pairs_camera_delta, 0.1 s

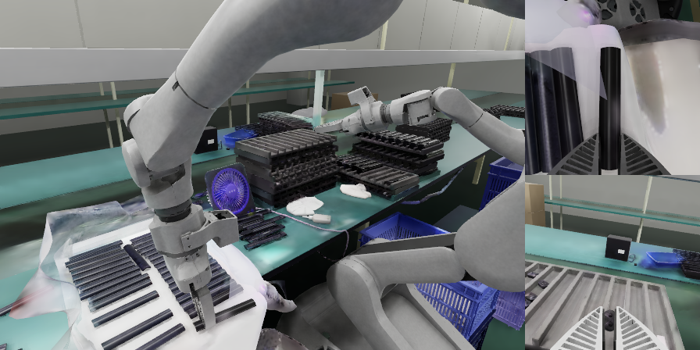R 199 -161 1116, -69 8 72, 65 -38 66, 10. L -107 273 611, 13 90 43, 53 30 -79, 19. Camera 490, 0 -93 -36

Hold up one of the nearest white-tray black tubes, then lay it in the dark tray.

R: position x=+19 y=+2 z=+5 rotation rx=-0.6 ry=+6.2 rz=+6.5 grip=-5 | L: rotation rx=+0.0 ry=-0.1 rz=+0.0 grip=-6
